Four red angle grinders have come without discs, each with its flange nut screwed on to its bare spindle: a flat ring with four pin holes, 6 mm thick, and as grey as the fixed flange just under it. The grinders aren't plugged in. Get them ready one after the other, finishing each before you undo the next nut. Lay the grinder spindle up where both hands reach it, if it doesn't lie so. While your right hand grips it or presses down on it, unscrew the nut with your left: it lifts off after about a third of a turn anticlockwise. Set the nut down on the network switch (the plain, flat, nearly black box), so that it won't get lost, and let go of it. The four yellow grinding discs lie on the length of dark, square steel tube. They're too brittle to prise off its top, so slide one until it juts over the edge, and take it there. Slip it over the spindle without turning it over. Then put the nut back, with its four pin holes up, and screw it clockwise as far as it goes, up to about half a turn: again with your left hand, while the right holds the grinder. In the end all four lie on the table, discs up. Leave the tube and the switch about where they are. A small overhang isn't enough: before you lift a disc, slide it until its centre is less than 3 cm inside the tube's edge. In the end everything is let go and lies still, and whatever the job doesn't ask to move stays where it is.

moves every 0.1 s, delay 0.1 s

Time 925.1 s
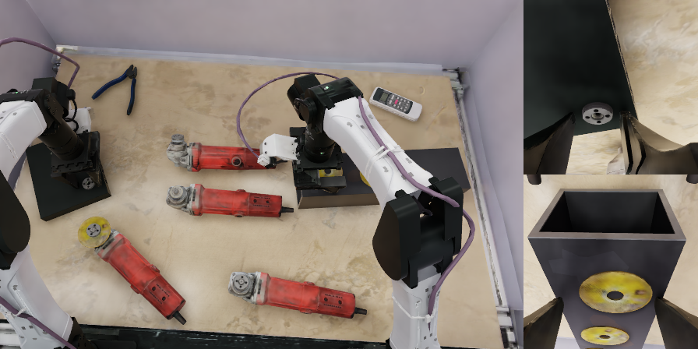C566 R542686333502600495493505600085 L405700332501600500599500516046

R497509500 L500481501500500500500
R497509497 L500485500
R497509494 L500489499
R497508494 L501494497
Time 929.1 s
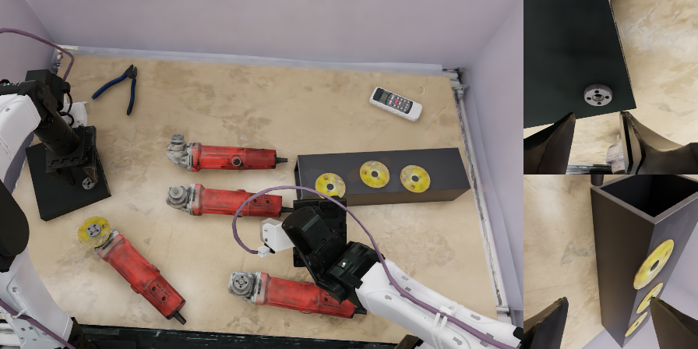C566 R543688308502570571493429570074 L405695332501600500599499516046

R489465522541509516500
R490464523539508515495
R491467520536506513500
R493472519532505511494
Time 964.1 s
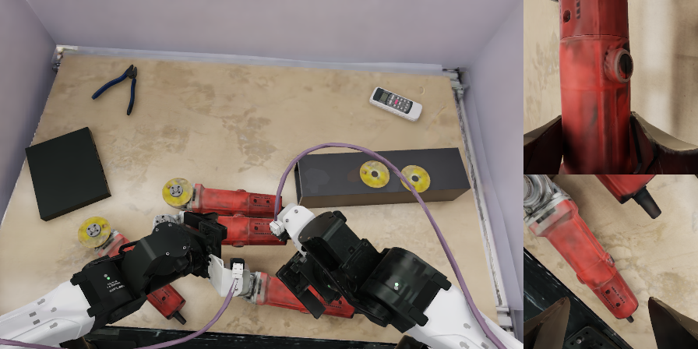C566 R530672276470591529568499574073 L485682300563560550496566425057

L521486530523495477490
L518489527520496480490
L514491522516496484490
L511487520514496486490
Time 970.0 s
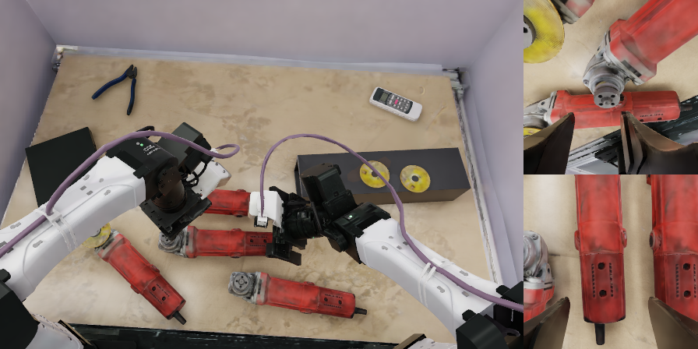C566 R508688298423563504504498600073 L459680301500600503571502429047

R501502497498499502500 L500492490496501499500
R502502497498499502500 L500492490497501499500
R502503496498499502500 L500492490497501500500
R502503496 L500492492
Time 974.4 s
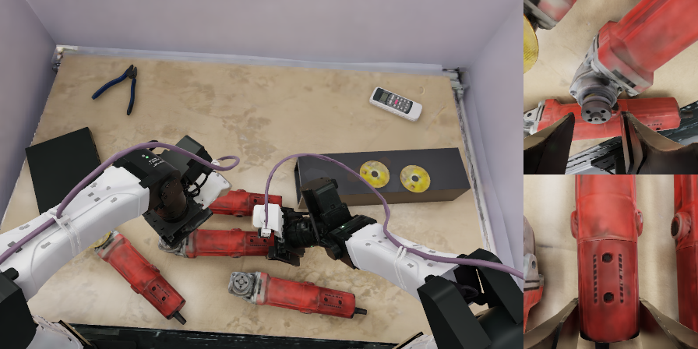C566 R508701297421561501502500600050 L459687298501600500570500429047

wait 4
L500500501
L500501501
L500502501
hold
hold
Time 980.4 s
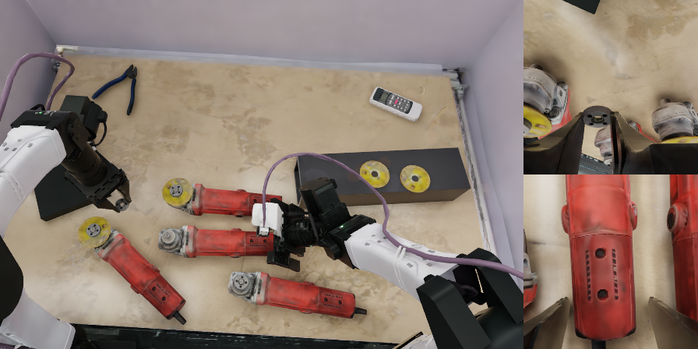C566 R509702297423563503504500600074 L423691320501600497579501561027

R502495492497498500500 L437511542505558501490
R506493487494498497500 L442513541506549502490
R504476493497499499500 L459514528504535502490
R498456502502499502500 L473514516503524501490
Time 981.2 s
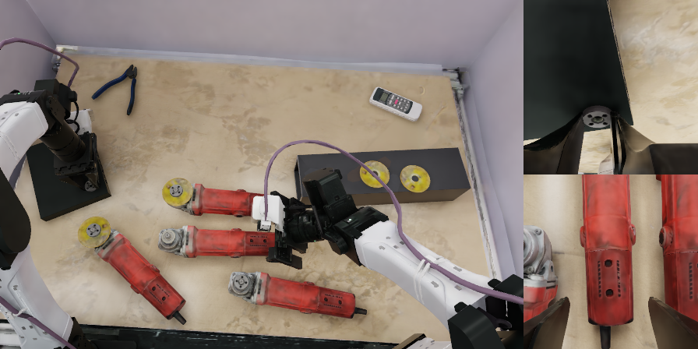C566 R509691295423564499503504600074 L407701331501600499598499520027

R548476500492500480500 L494499503501505501490
R564470525499499474500 L494499503501504501490
R578475544505496465506 L494499503501504501490
R587489545504493457506 L495499503501504501490
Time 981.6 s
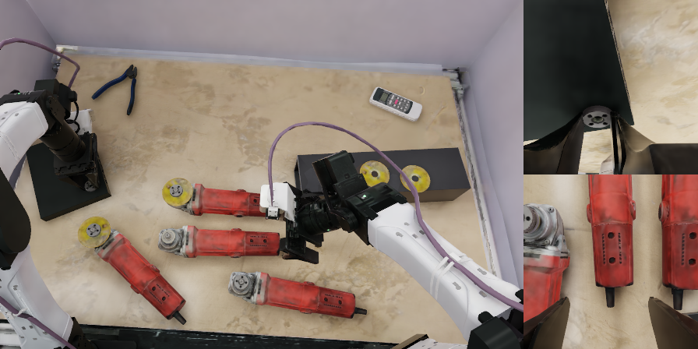C566 R524679305436577501506503600077 L407701331502600499598499518027

R592502538499490451511 L495499503501503501490
R595505534497489449507 L496499503
R591501537498490452505 L496499503
R588497540499491455500 L496499503
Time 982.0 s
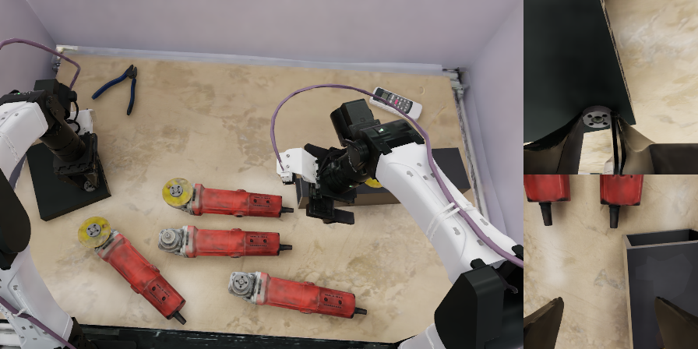C566 R545678320471596499499501600085 L406701331502600499599498516027

R577499539500493463500 L497499502
R567502537500494470500 L498499502
R555509522498496479500
R545513512496497485500
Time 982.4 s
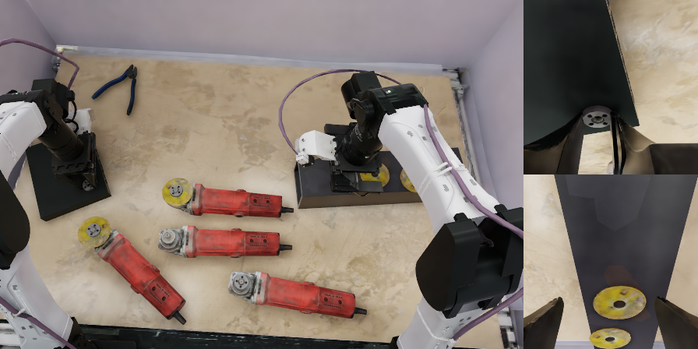C566 R559679332492600501496499600085 L405701332501600500599499516027

R532512501496497489500
R522510497496498492500
R516507495496498493500
R515506494496499494500
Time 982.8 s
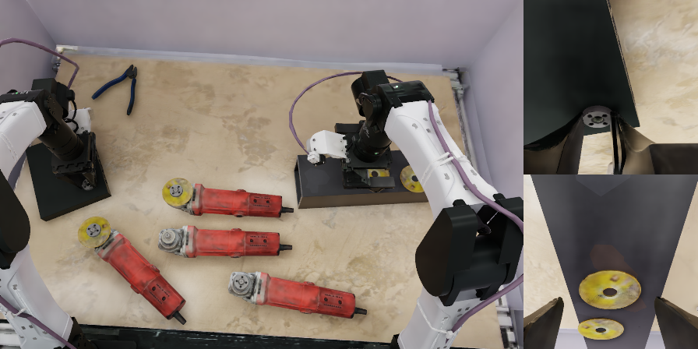C566 R564682332496600499494501600085 L405701332501600500599499516027

R514505495496499494500
R514505495496500494500
R513505495496500494500
R514505495496500494500
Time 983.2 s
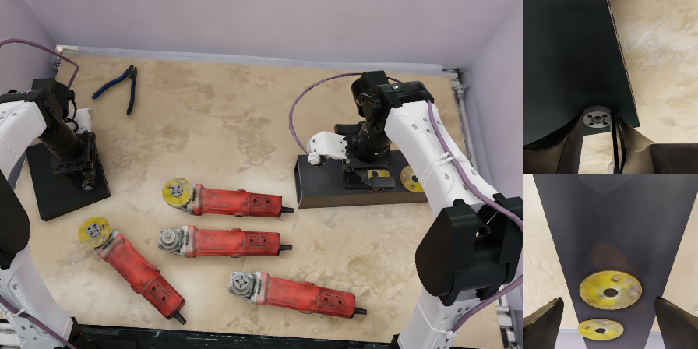C566 R564682332496600499494501600085 L405701332501600500599499516027

R512504495497500495500
R509503495498500496500
R506501495498500498500
R503500497
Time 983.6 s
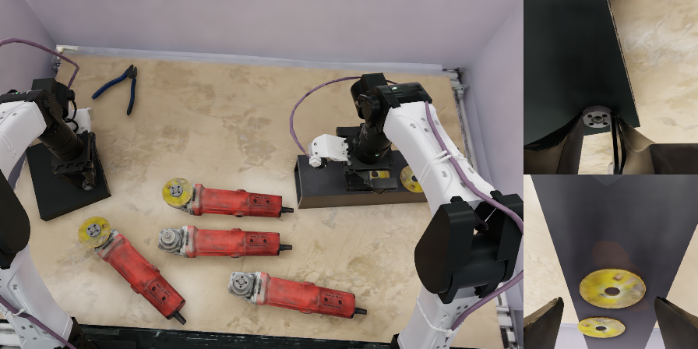C566 R567683331501600496493504600085 L405701332501600500599499516027

R500498499
hold
R499498501
R499499501
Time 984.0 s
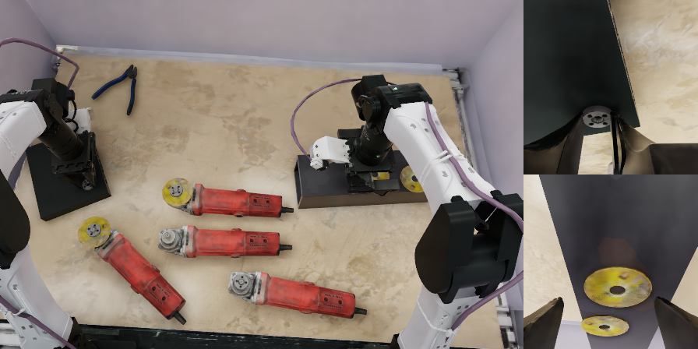C566 R567683331501600495493505600085 L405701332501600500599499516027

R499499502
R499499502
R499499502
R499499502
R499499502
R499499502
R500502503 L501499500500500500520
R500504505502500500500 L501499500500501500520
R501507505 L500499500500500500519
R501510503
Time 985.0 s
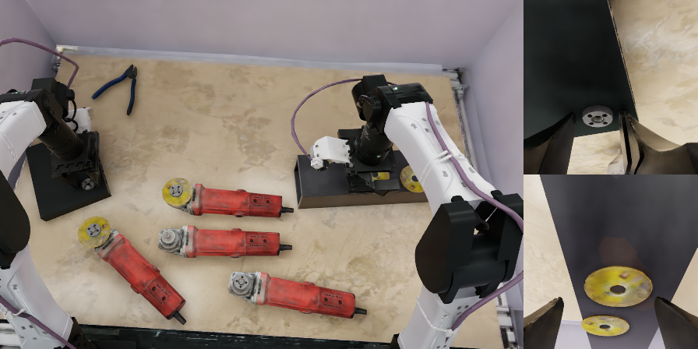C566 R567683331501600496493504600085 L405700332501600500599499516046

R501511502
R501512500
R500511500 L501496497499501500500
R500511500 L502491494497501499500
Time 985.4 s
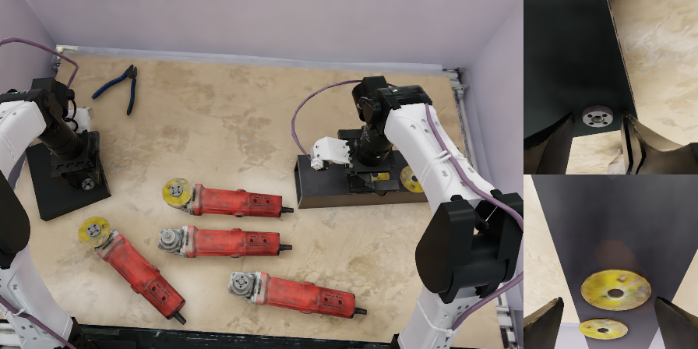C566 R567685332501600496493504600085 L405700332501600500599499516046

R500511500 L501485497499500500500
R500510500 L500481501501500500500
R500509498 L500485501
R500508495 L500488500
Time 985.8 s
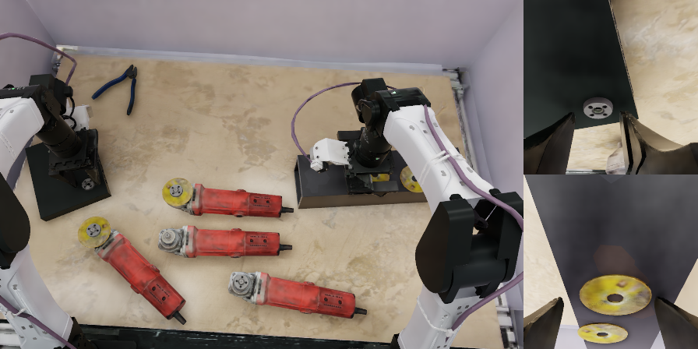C566 R567686332501600497493503600085 L405697333501600499599499516046

R501507492 L500491499
R501507488 L500492499
R502506483 L500493500
R502505479 L500493500
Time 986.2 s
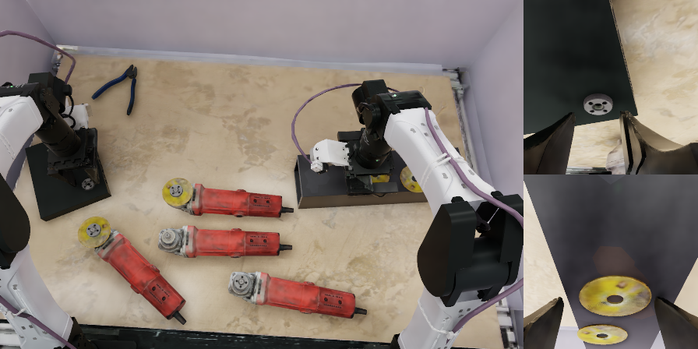C566 R567686332501600500493500600085 L405697332501600499599499516046

R502505475497500499500 L500493500
R502504473496500499500 L500493500
R502504474495501499500 L500494501
R502504476495502499500 L500495501
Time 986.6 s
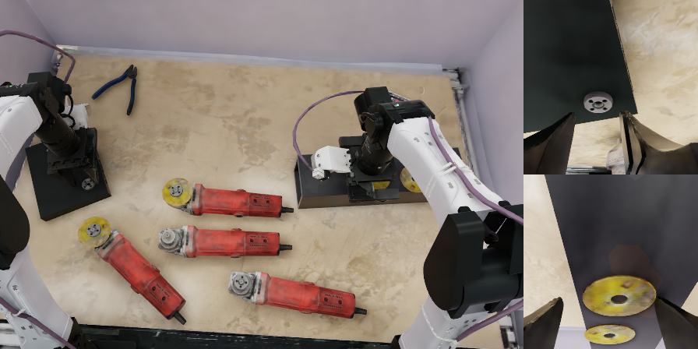C566 R568686328501600501492499600086 L405695332501600500599499516046

R502504478495502499500
R501504479495502500500
R501504481495502500500
R501503482495502500500
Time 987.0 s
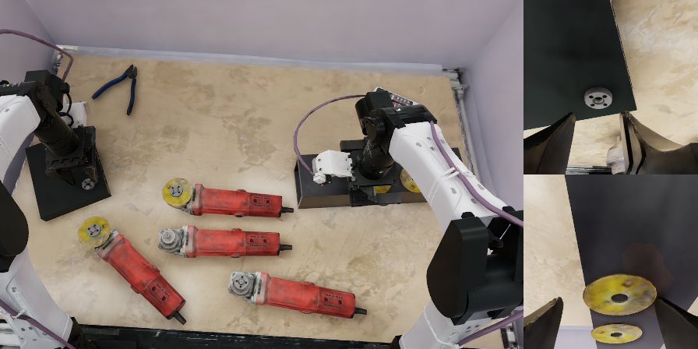C566 R569686327502600501492499600086 L405695332501600500599499516046

R500503483495502500500
R500503483495502500500
R500502484495502500500
R500502487495502500500
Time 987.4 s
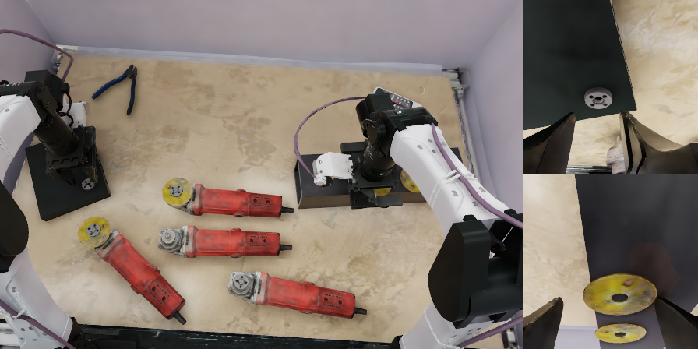C566 R569686325502600500493500600086 L405695332501600500599499516046

R499501488494501500500
R500500486494501500500
R500497488494501500500
R500493491495501500500
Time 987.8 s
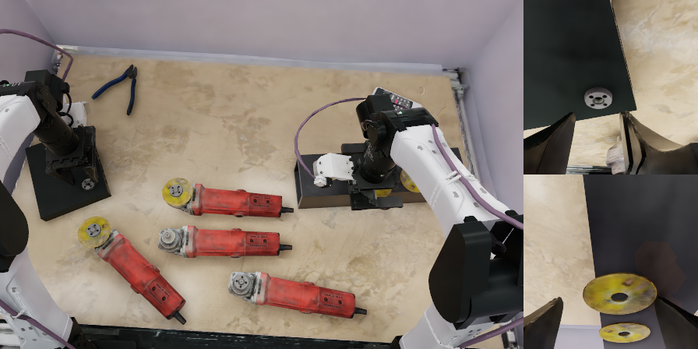C566 R569686324502600499493501600086 L405695332501600501599499516046

R499487505501500500500
R498482520509500500500
R496478526522502500500
R495474528532503500500
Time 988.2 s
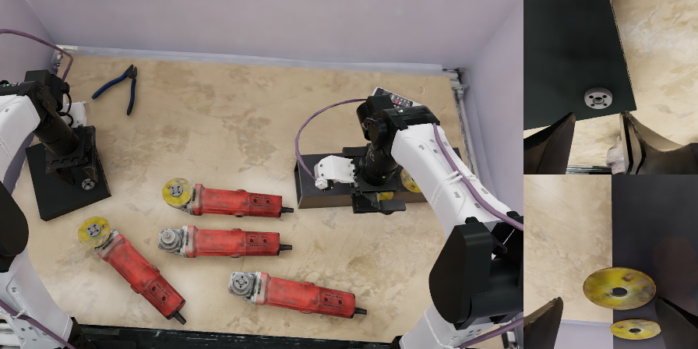C566 R569685321502600497495503600086 L405695332501600501599499516046

R494474520541505499500
R492470517547505499500
R491473517551507498500
R492474520553509499500
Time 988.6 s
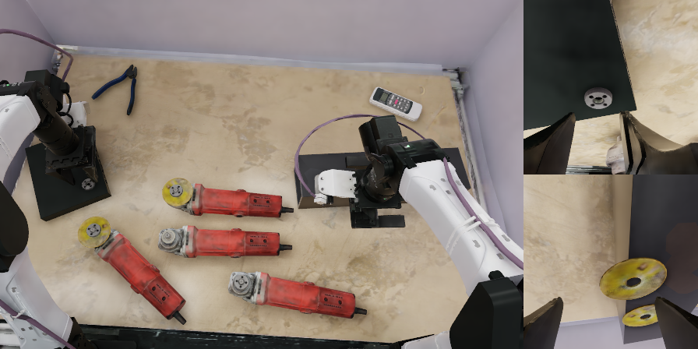C566 R569683314506596526497474597086 L405695332501600501599499516046

R492477521554510500493
R491476521555511502493
R490473524554511503492
R490468527554511505500
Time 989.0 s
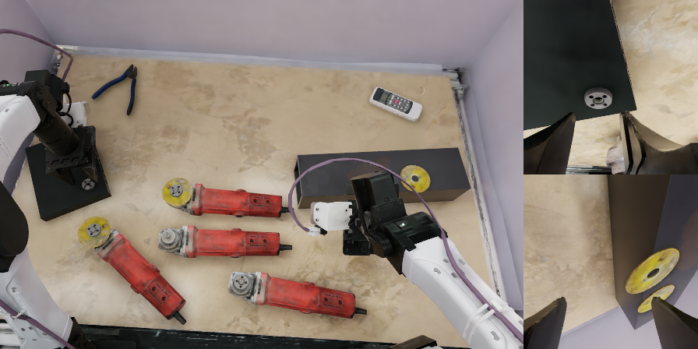C566 R568686309511584553499447585079 L405695332501600501599499516046

R490467529551511507494
R491468526549510508500
R491463527546510509494
R492458529546510510500
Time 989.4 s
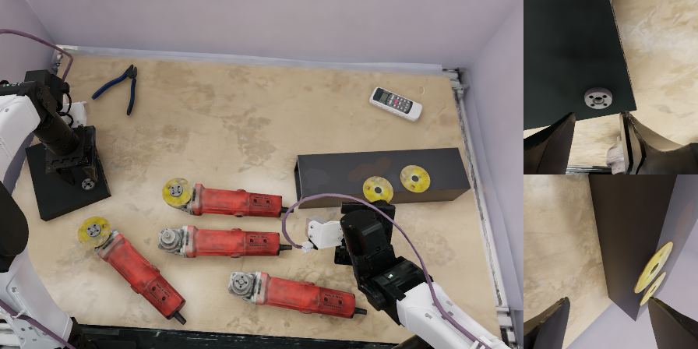C566 R567690308514565575500425566072 L405695332501600501599499516046

R492457528543509510495
R492463524539508510500
R493465522535506508495
R494462524534506508500
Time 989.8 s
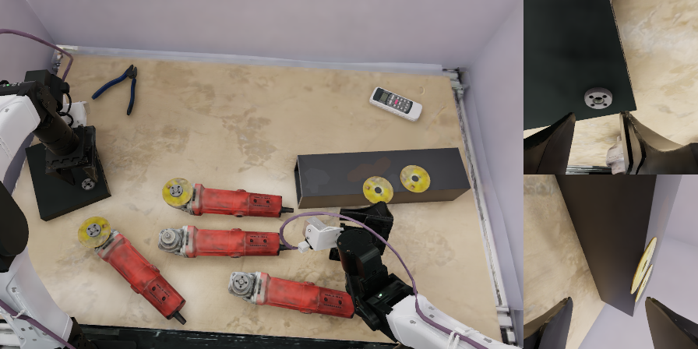C566 R566690310517547586503412548067 L405695332501600501599499516046

R495467524529504506494
R495474521524503504500
R497477521520502502494
R499477524517503502500
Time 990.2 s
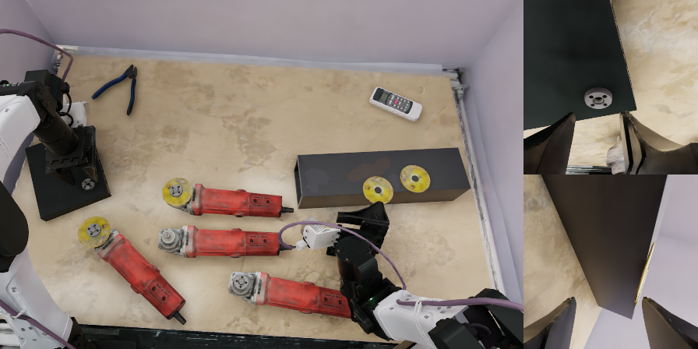C566 R566693313517540590501408540061 L405695332501600501599499516046

R501472525517504503495
R501470526516504504500
R498469524516503505500
R495470522515502505500
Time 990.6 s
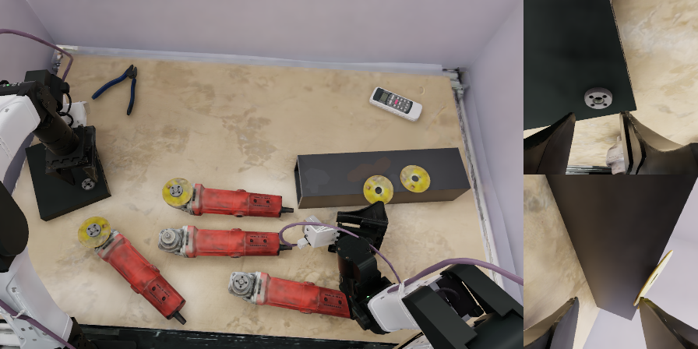C566 R568693315520537591500408538056 L405695332501600501599499516046

R493472518514501505500
R493473517513501505500
R493473517513501505500
R493473517513501505500
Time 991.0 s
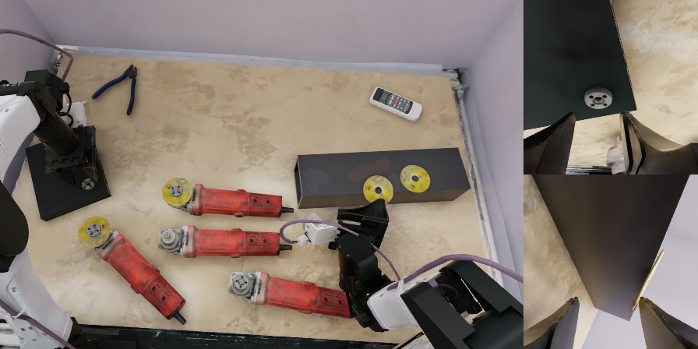C566 R568693316520536591500407537056 L405695332501600501599499516046

R495475515513501505500
R497480510511501504500
R500485505508501503500
R500488503506501503500
